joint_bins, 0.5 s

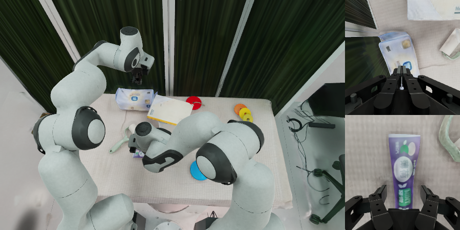R joints 16 30 29 -129 -32 153 -62, 353 142 21, 0 0 -100, 100 -4 0, 58. L joints 31 33 -41 -91 23 115 43, 680 223 232, 0 0 -100, -97 24 0, 1. Camera -22 4 1163, 48 3 -88, 8 -100 1

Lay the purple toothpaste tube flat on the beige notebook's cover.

128 128 128 128 128 128 128 13 128 128 128 128 128 128 128 0
